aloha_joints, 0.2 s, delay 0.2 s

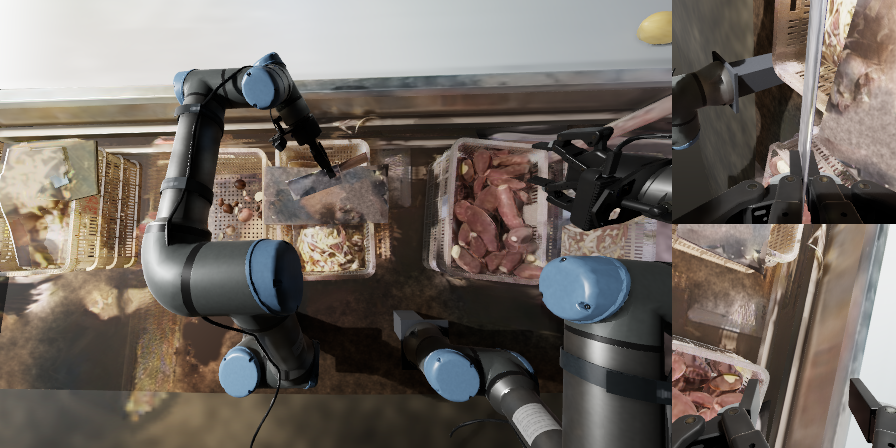R joints -95 -73 -105 -61 108 -109, 480 -368 708, 52 26 -82, 79 23 57, 62. L joints -88 -129 -63 -127 64 -98, 544 38 467, -67 -46 -59, 60 13 -79, 4. Camera 308 3 1171, 12 3 -99, 0 -100 -3
[-1.544, -2.250, -1.100, -2.221, 1.117, -1.712, 0.05, -1.659, -1.275, -1.824, -1.071, 1.883, -1.900, 0.71]

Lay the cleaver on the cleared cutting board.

[-1.544, -2.250, -1.104, -2.216, 1.116, -1.712, 0.00, -1.603, -1.288, -1.846, -1.026, 1.857, -1.867, 0.71]
